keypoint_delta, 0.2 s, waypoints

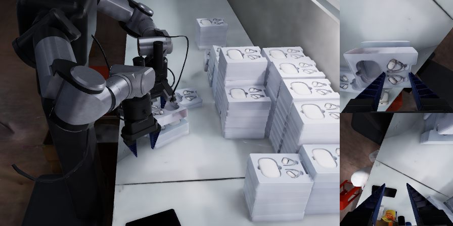R -89 784 783, 1 100 1, 82 -1 57, 63. L -61 815 1037, -1 99 -12, -82 -8 -57, 64. Camera 935, 0 62 78, 100 0 0

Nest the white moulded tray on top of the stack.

R500500500496500497503500502 L503504498507500506491499495
